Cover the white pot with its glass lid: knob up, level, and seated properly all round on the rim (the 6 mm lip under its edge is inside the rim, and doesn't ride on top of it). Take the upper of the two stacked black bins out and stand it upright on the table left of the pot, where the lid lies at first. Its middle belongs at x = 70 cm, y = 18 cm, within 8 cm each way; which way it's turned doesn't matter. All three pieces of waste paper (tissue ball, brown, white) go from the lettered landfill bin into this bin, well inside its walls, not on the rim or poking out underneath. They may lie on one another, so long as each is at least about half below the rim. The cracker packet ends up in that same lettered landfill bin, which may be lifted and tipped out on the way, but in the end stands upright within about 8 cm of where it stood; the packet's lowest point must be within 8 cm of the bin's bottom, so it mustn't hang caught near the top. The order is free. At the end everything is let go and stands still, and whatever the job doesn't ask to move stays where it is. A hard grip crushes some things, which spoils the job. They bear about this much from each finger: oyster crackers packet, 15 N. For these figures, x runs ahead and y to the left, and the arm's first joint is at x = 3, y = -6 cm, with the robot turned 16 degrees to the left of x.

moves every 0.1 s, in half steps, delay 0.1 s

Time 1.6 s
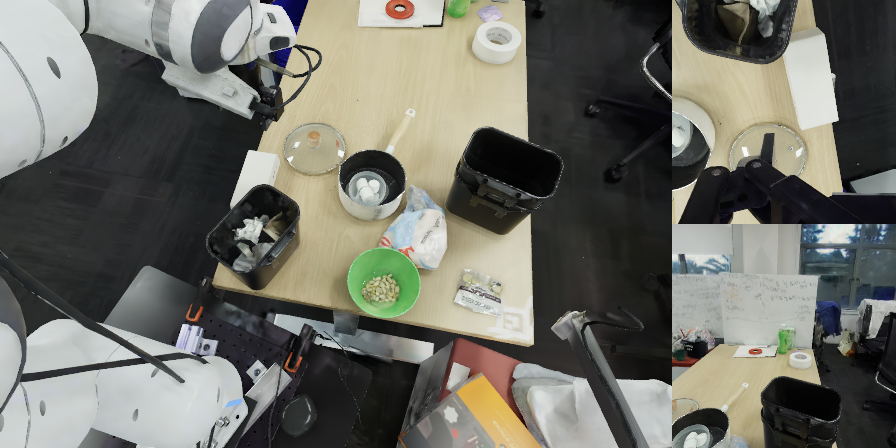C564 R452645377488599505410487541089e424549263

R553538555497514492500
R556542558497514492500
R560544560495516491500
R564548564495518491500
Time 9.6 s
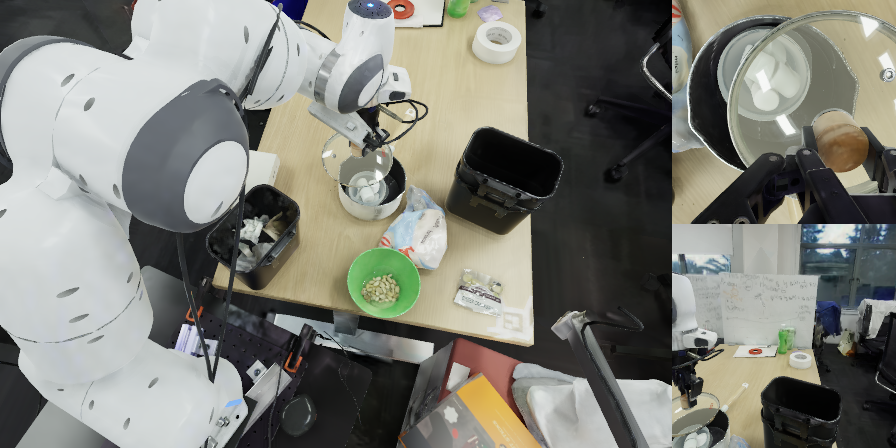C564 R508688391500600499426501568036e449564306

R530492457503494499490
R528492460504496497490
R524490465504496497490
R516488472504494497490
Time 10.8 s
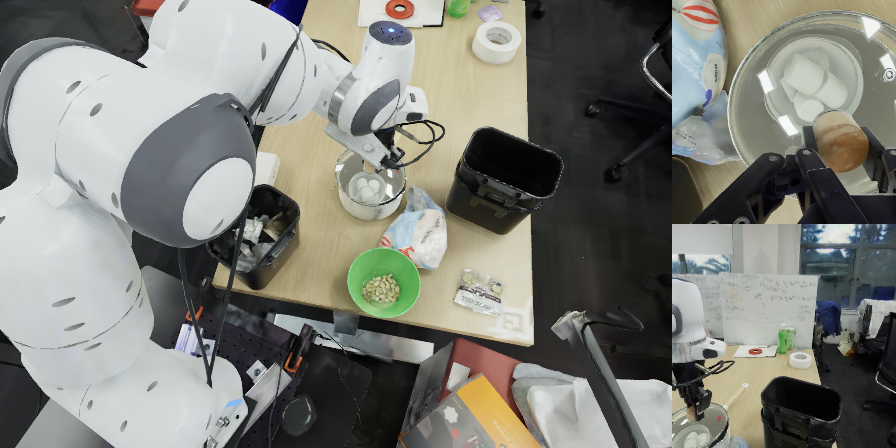C564 R515691382500600499426501567036e451564303

R507492495
R507492495
R507492495
R505492494
R501492494
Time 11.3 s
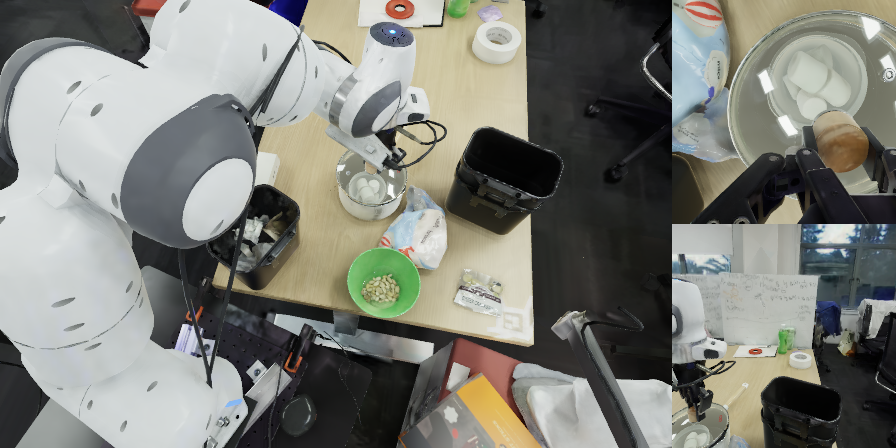C564 R516691382501600500425501566036e451563303

R497492496
R495494497
R496496500
R496498500
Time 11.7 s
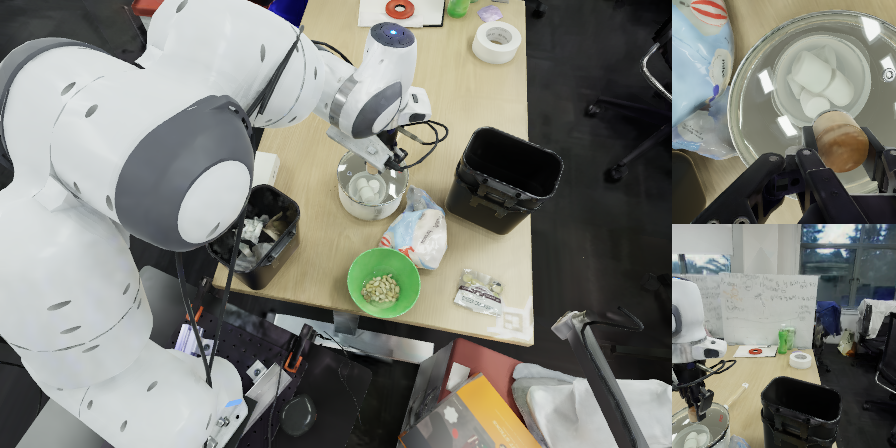C564 R516690381501600500425501566036e451563302

hold
hold
hold
hold
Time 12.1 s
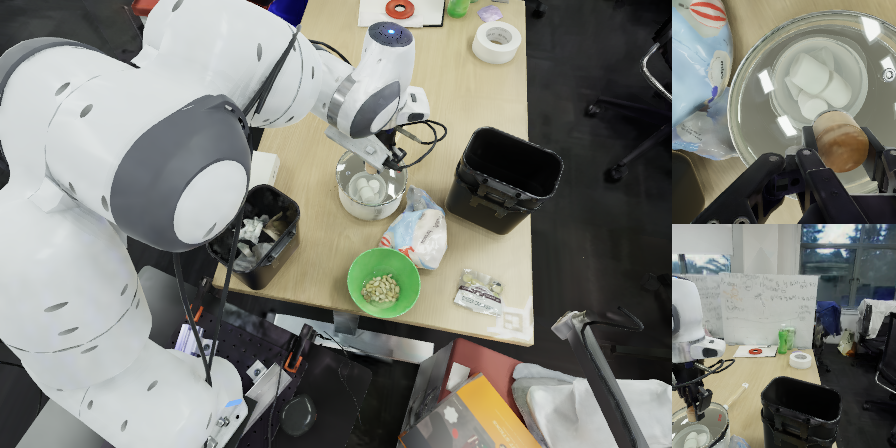C564 R516690381501600500424501566036e451563302

R503506504
R503512504
R504516506
R505522507
R505526509
R505530509
R505532509
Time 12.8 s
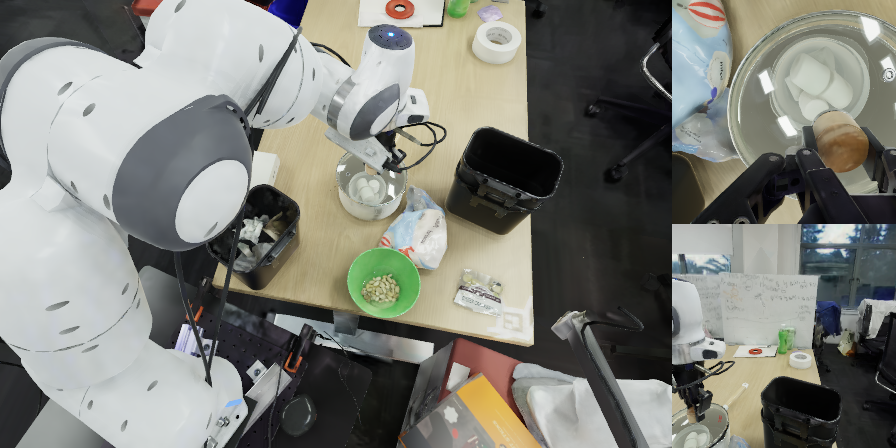C564 R516691381501600501425500566036e451563303

R505532507
R505526507
R504520506
R504518506
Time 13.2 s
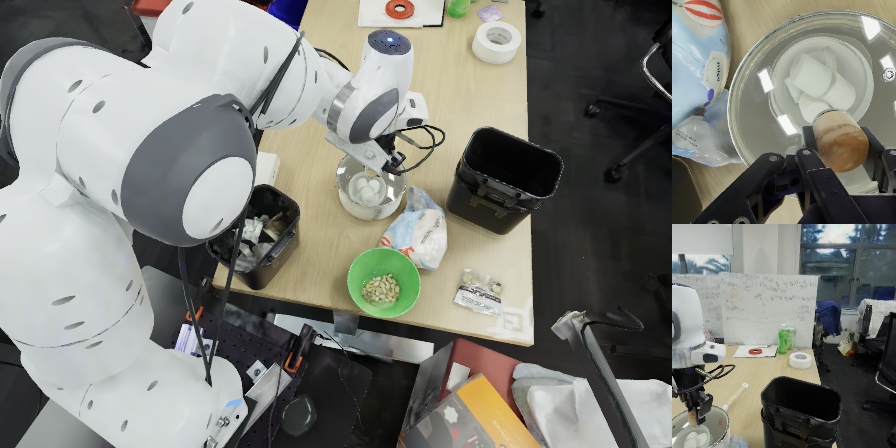C564 R516693381501600501425501566036e451564304

R504518506
R504518506
R504518506
R504518506
R504518506
R503516504
R501514503
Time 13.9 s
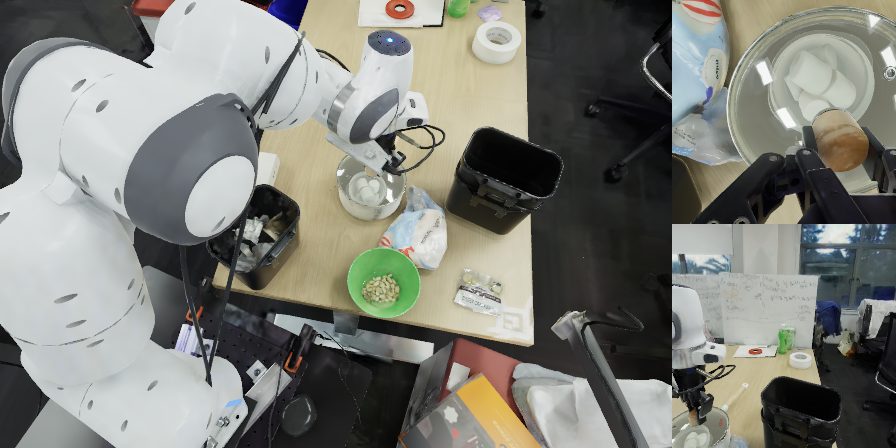C564 R516694382502600501425501566036e452564304

R500512500
R500506500
R498506499
R499506497
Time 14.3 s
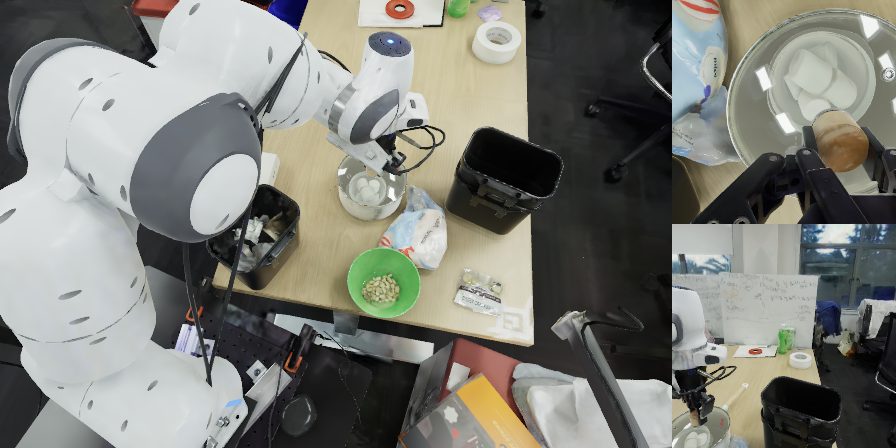C564 R517695382502600501425501566036e452565305

R499506497
R499506497
R499506497
R499506497
R499506497
R499506497
R499506497
R499506497497500501520
R499506497497500501520
R499506497497500501520
R500502500499500502514
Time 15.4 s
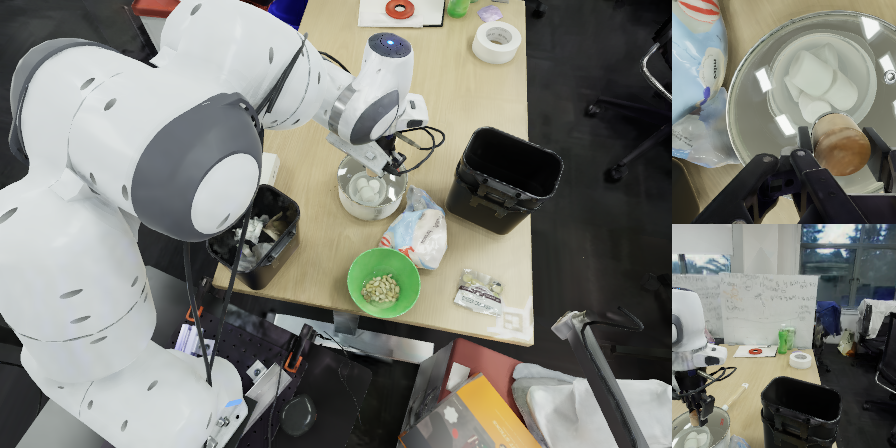C564 R516696382501600500425501566047e452565305

R503490504500500500505
R502482505
R499482502
R496486498
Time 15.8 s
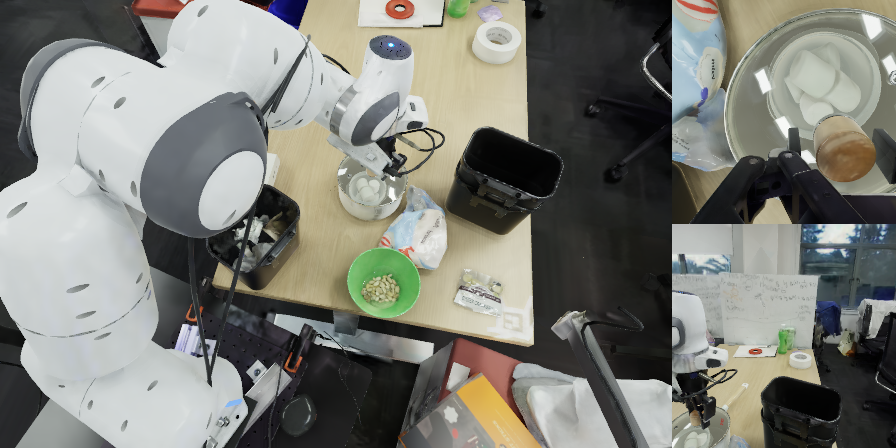C564 R517697382501600500425501566056e453566306

R494490495
R493492492
R493492492
R495494493
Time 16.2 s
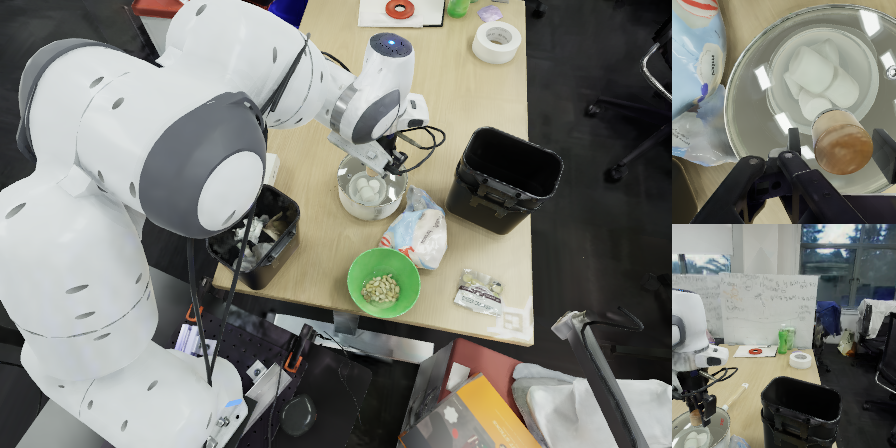C564 R517696383501600500425501566056e453566306

R501458494
R508422493
R535392492
R562374490
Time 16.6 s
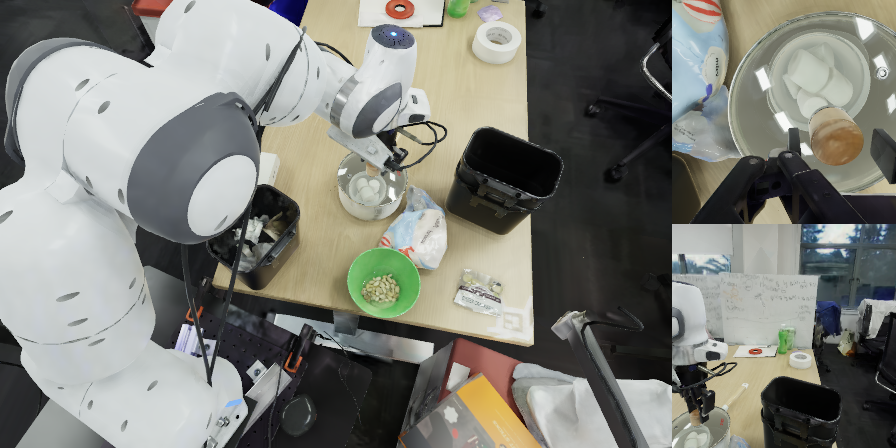C564 R517690382500600500425500566056e452564304

R588376489
R604386488
R613398490
R616406494
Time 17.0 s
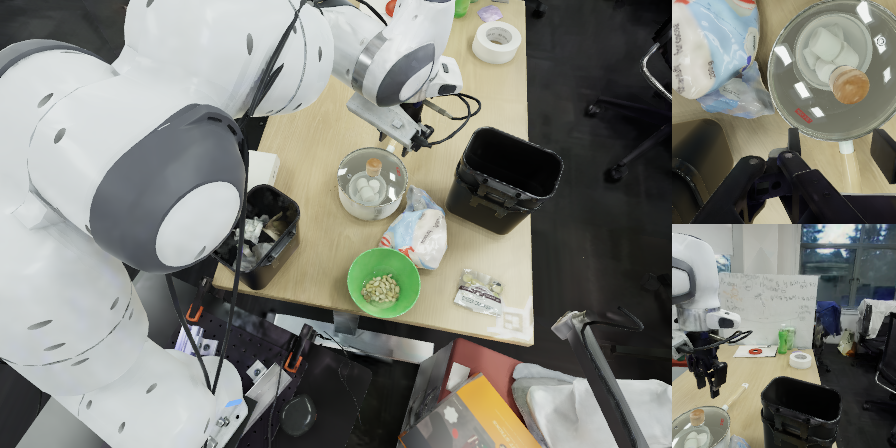C564 R527670381500600501425499567056e451561298

R614428498495494496500
R612450503495490496500
R610472507494488495500
R583494511494490495500
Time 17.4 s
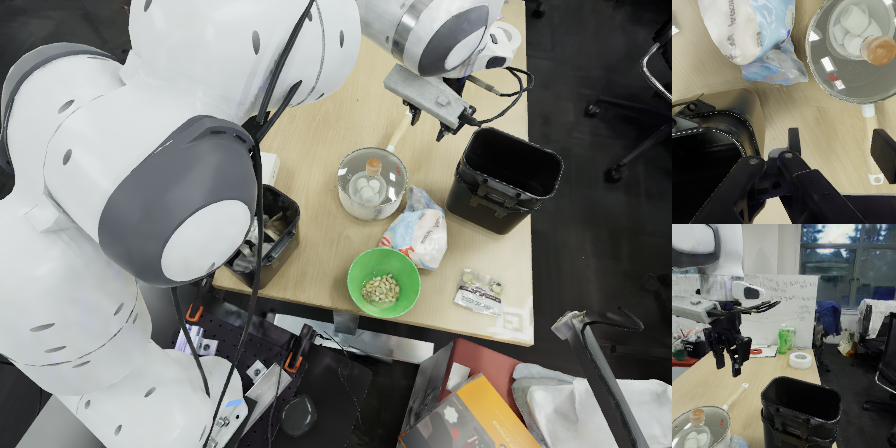C564 R541655378500600502424499565056e454562297

R581506512494486495500
R576512512492484494500
R575510510492482494500
R574510507493484492500
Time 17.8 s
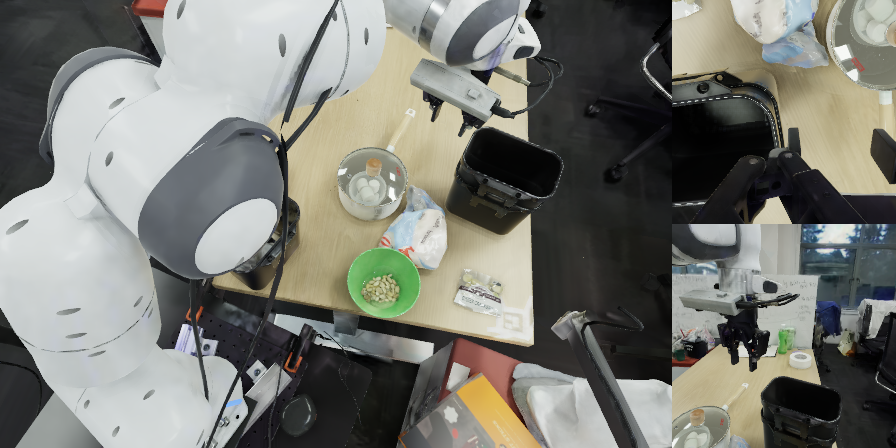C564 R550653378501600501420501560056e459565300

R566510505493486492500
R557512506493488492500
R551514505492490494500
R547514505494490495500
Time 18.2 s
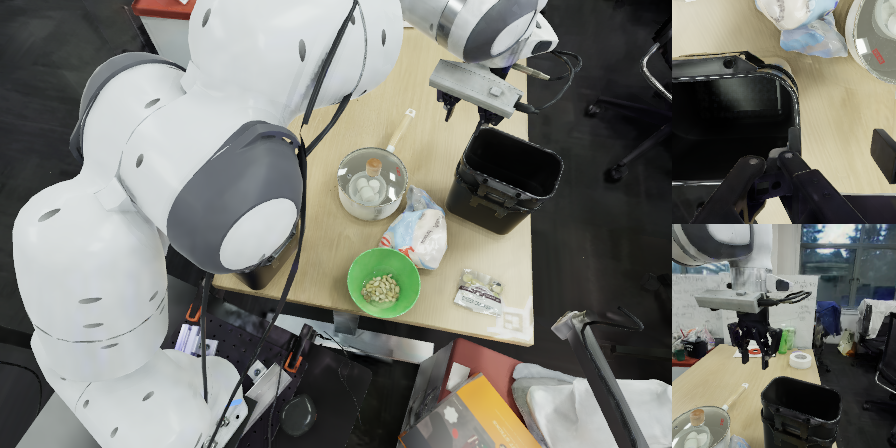C564 R556652378503600500417502555056e462568302

R545516504494490495500
R545516504495490493500
R542516505495492493500
R536516504494494495500
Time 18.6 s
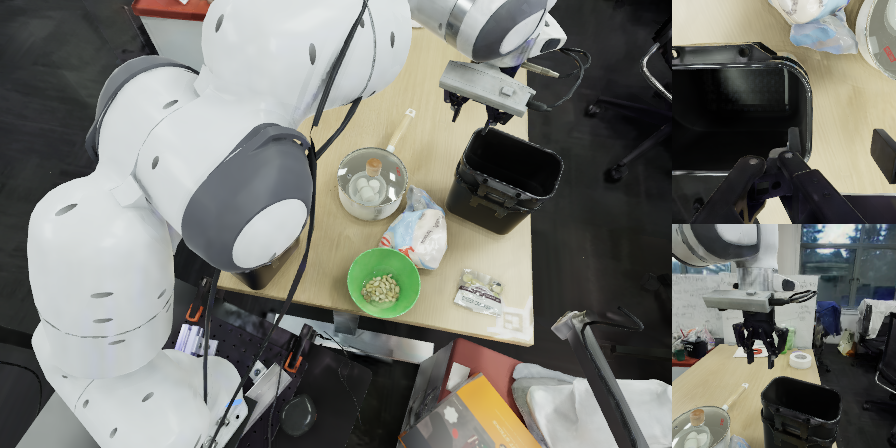C564 R560652378504600500415503552056e464570303

R530516506494496495500
R526516506494496495500
R524516505494496495500
R522514504495498496500
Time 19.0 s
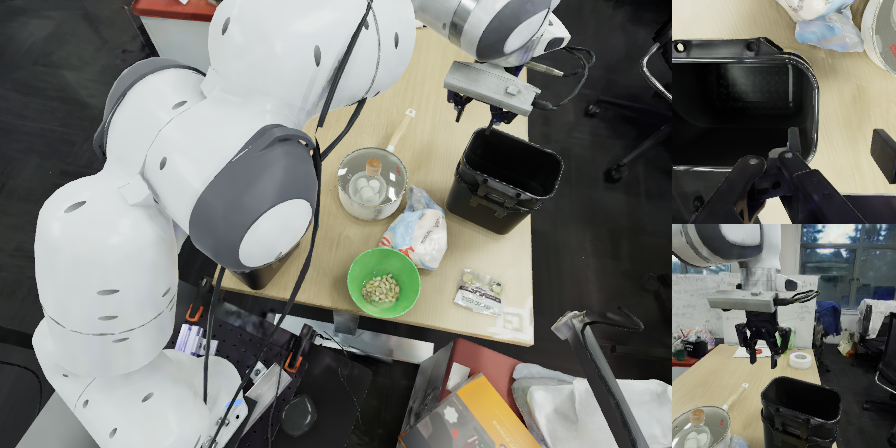C564 R561652378504600499414504551056e465571303

R521514503495498496500
R518514504495498496500
R513510504
R507506503
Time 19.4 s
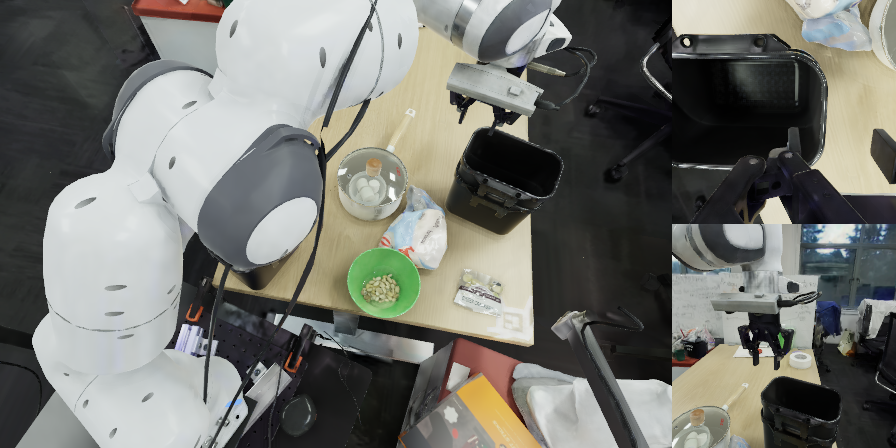C564 R563654378505600498414506551056e466572304

R503500504
hold
R498496499
R496496498
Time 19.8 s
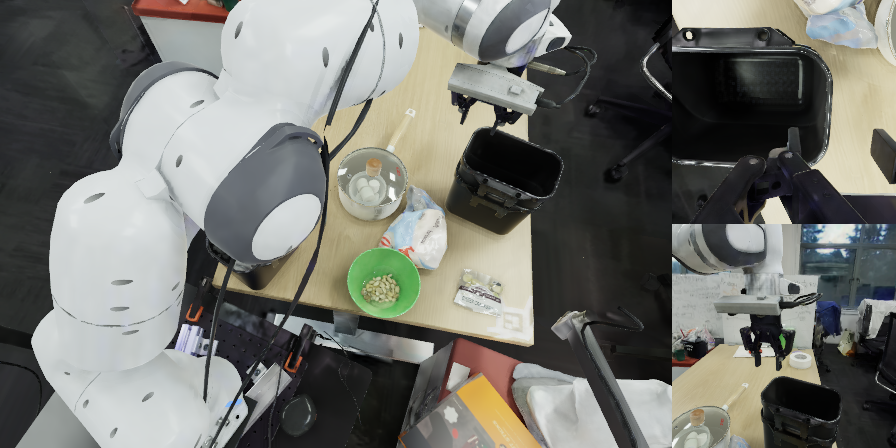C564 R564655379506600497414507550056e467573306

R497498496
R496500498
R496500498
R495500497
R495500497
R495500497
R497530496
R500560496
R503572495502498501500
